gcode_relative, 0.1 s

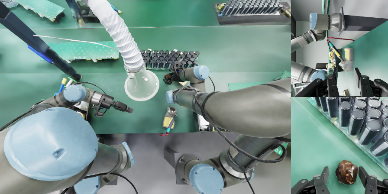R 599 -164 23, 39 42 -82, 73 -68 0, 68. L 321 92 130, -30 -90 -31, 10 29 -95, 40. Camera 164 3 807, 34 0 -94, -1 -100 0

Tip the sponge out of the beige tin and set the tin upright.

T1 G91 G1 X0.0 Y0.0 Z0.0 A0.0 B0.0 C0.0 S70.6
T2 G91 G1 X0.0 Y0.0 Z0.0 A0.0 B0.0 C0.0 S40.3
